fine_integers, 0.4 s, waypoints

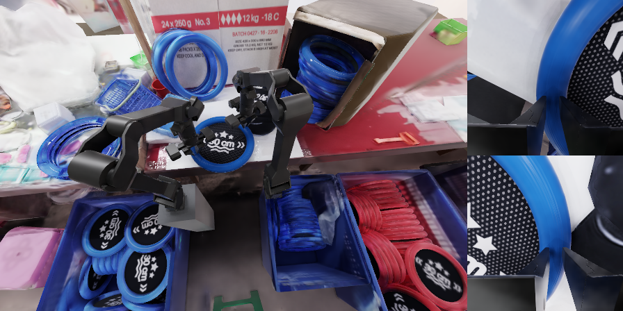R 311 -128 48, -3 -1 -100, 46 -89 0, 13. L 187 108 53, -3 2 -100, 46 -89 -3, 13. Camera -151 -10 624, 47 -7 -88, -12 -99 1
31116,-12782,4753,30474,7423,-508,1318,18698,10776,5274,-30236,-7435,445,1329

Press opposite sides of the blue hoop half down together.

31090,-12758,4425,30475,7418,-553,1408,18686,10853,4944,-30224,-7444,435,1404
